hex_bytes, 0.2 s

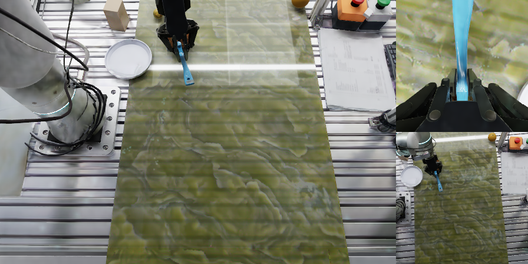R -55 678 510, 10 91 -39, -97 0 -24, 15. Camera 721, -1 93 36, 100 1 0

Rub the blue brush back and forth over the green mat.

83A6D482C8048007F5FFF
